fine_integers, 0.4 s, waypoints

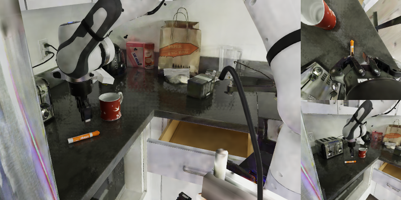R 654 103 86, 1 -4 -100, -96 28 -3, 42. Camera -71 489 539, 65 -63 -42, -70 -71 0
65375,10301,8634,18775,-25014,666,4220

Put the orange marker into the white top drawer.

67770,11313,7234,19046,-24959,98,4226
